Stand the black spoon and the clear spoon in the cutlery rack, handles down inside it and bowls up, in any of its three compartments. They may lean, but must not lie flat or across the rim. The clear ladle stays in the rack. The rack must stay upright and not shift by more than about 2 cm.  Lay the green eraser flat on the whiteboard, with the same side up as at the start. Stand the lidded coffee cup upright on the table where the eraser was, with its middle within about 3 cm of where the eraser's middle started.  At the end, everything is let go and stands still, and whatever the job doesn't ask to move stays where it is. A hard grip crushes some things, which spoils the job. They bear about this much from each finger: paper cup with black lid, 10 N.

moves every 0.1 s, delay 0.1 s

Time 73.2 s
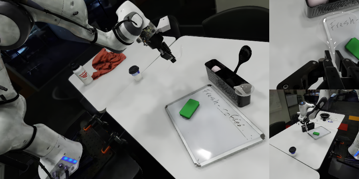C538 R502617418538592488492490401015e406496356

R538477476497503485490
R539478478497503485490
R532482482498503487490
R529485485499502488490
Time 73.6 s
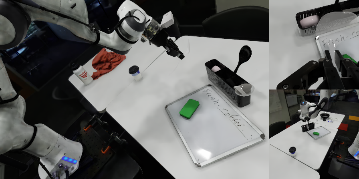C538 R513611411549586484489488401015e405495356

R526489488499502489490
R524491489499502490490
R520494492499502492490
R518496494500501493490
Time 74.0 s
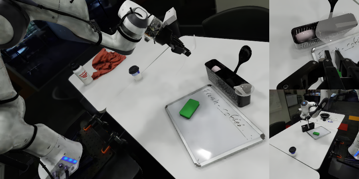C538 R520607407556580482486487402015e405496356

R517497496500501494490
R516497495500501494490
R515497495500501494490
R515498496500501494490
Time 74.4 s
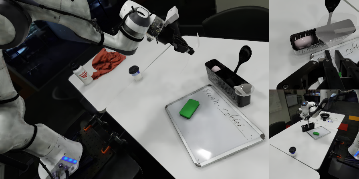C538 R524607406559578481486487402015e406497357

R514498496500502494490
R512498497500502495490
R509499497501501496490
R507499497501501497490
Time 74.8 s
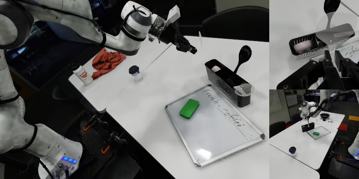C538 R526606406561577480485487402015e407498357

R506499497500501497490
R505499497500501497490
R505499497500501497490
R504500498
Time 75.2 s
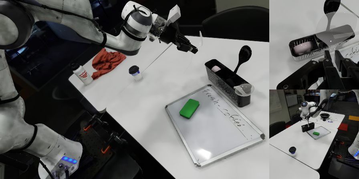C538 R527606406562576480485487402015e407498358

R502500499
hold
hold
hold
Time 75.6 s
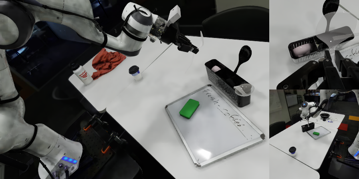C538 R527606405563575480484487402015e407498358

hold
hold
R515499497500500496490
R530498494499500492490
R537498492498500490490
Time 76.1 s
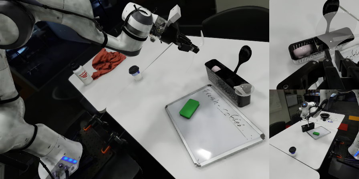C538 R529605405564574480484488402015e407499358

R544499492498500489490
R547500493498500488490
R545499495498500489490
R547500496498500488490
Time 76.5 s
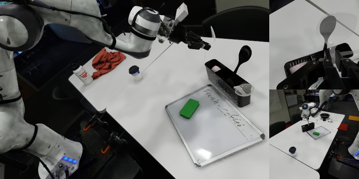C538 R542604401573564478482487403015e411505360

R549501496498500488490
R547501496498500488490
R542510497499500490490
R538518498499500491490
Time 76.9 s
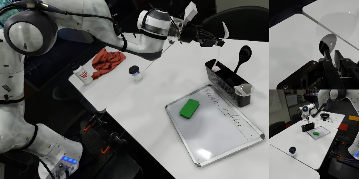C538 R554604399580555476481486403015e416513363

R526527500500500494490
R517533501500500496490
R509539502
R504541502
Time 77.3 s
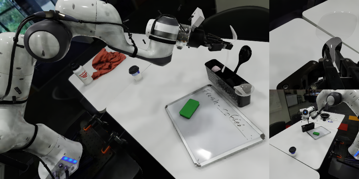C538 R559612398582552476480486403015e419521365

R502542502
R500539501
R501533501
R502521500
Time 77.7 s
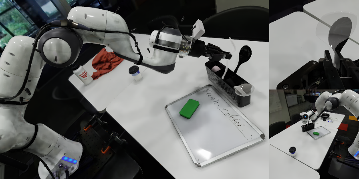C538 R558625399582552476481486403015e421529367

R503516499
R503513498
R502512498
R502512498
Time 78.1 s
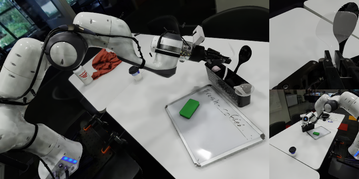C538 R557631399583551476481486403015e422533368

R502511498
R502510498
R502510498
R502510497
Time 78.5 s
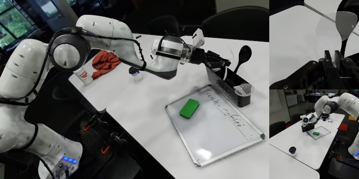C538 R557634400583551476481486403015e422536368

R502508497
R502505497
R503502497
R503500497
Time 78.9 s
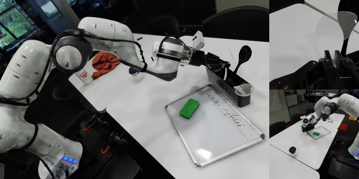C538 R557637400583551477481486403015e422537369

R503499497
R502499496
R502500497
R501501497
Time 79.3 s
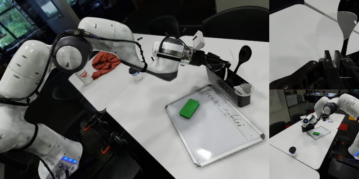C538 R557636399583551476480487403015e422538369

hold
hold
R501500499500500500527
R501500499500500500527
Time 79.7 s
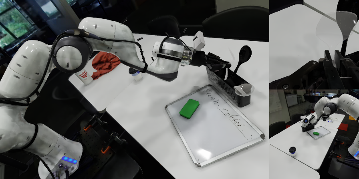C538 R557637399583551476480487403016e422538369

R501500499500500500527
R500500499500500500517
R500500500500500500507
hold
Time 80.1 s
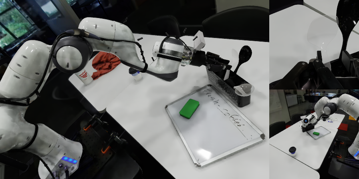C538 R557636399583551476480487403043e422538369

hold
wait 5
R491494503
R483487505
R472477508
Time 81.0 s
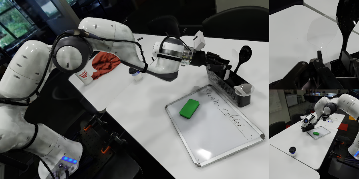C538 R557636400583550477480488403042e422536369

R462467508
R453457507499501501540
R447449503499502501540
R443444499498503501540
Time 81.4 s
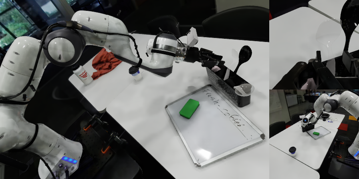C538 R550628406584550479482489402055e417527371

R441441497498503501535
R452455492498503501525
R464471487498503501516
R475486483498503501506
